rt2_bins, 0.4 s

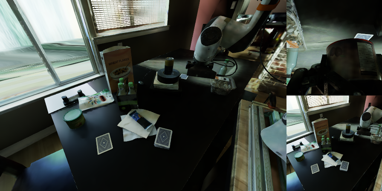R 393 -328 143, 17 -68 -71, 97 26 -1, 83. Camera 249 431 463, 51 -63 -59, -80 -60 -4

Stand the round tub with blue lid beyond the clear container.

0 130 87 105 127 128 110 83
